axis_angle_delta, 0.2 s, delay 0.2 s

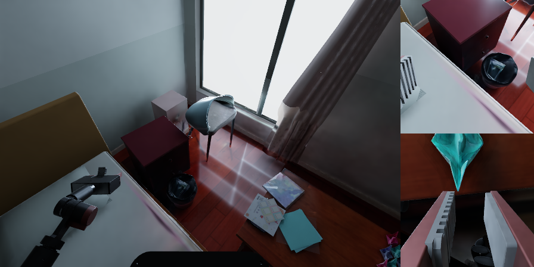R 124 -467 79, -12 -12 -99, -70 -69 17, 18. L 551 390 217, 75 -1 -66, 1 -100 2, 70. Base. Camera 106 0 951, 69 0 -72, 0 -100 0

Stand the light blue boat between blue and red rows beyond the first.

right position: 0.1 0.0 0.9; rotation: -0.63 -0.72 -0.28 0.2; gripper: 1.8
left position: 0.0 0.0 0.0; rotation: 0.24 0.94 -0.23 0.1
base: 0.0 0.0 0.0
